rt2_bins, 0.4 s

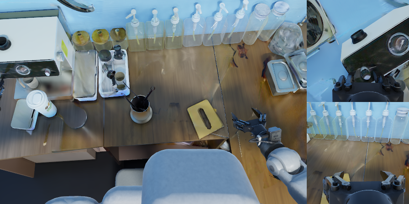R 417 -339 220, 79 20 -58, 23 -97 -1, 89. L 567 696 269, 96 2 -27, -12 -85 -51, 45. Camera 31 17 1312, 37 1 -93, 0 -100 -1

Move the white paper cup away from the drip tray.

0 128 128 128 128 128 128 0 90 99 140 120 134 155 11
